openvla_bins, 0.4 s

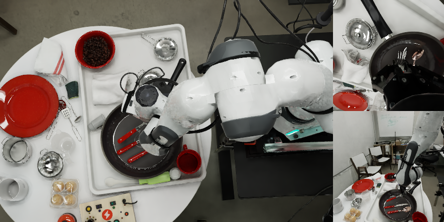R -64 35 1445, -2 23 97, 53 82 -19, 24. Camera 1497, 0 -22 -98

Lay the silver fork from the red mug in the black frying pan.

127 130 139 127 128 130 0
